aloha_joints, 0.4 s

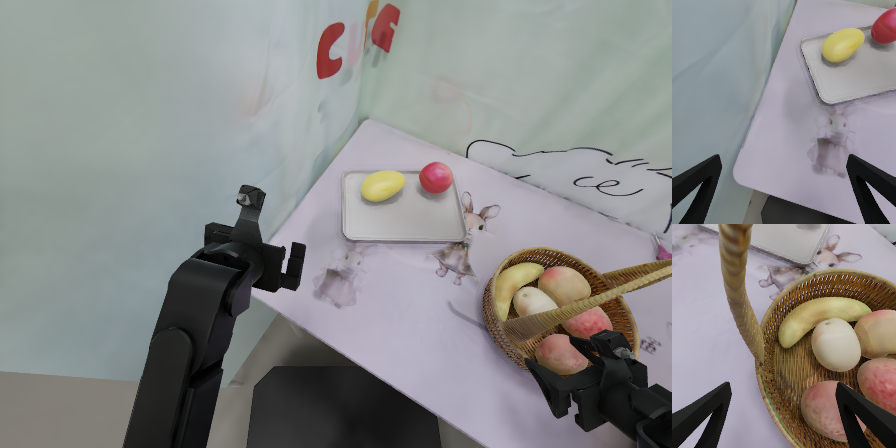R joints 46 64 25 -119 -37 -27 3, 274 -322 132, 67 20 -71, 37 -92 9, 82. L joints -14 -4 -10 125 2 -4 -65, 433 133 210, 69 -18 -71, -25 -97 0, 99. Torso joints 13. Base. Camera 218 24 648, 50 0 -87, 0 -100 0
[-0.245, -0.061, -0.172, 2.175, 0.038, -0.065, -1.138, 0.99, 0.798, 1.116, 0.441, -2.084, -0.641, -0.463, 0.052, 0.82, 0.013, 0.000, 0.000, 0.000]

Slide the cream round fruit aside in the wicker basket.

[-0.245, -0.061, -0.172, 2.175, 0.038, -0.065, -1.138, 0.99, 0.643, 1.232, 0.441, -1.905, -0.603, -0.201, 0.141, 0.83, 0.013, 0.000, 0.000, 0.000]
